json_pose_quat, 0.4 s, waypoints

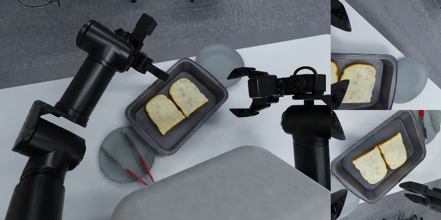R 413 -210 162, 31 51 -81, 94 -5 32, 92. L 565 -8 93, 10 -51 -85, -77 -58 26, 92. Camera 148 31 873, 32 -4 -95, -14 -99 0
{"right": {"position": [0.413, -0.210, 0.162], "rotation": [0.069, -0.659, -0.685, -0.303], "gripper": 0.092}, "left": {"position": [0.565, -0.008, 0.093], "rotation": [0.221, 0.874, -0.401, 0.159], "gripper": 0.092}}

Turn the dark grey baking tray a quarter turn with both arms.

{"right": {"position": [0.346, -0.119, 0.100], "rotation": [0.081, -0.451, -0.866, -0.199]}}
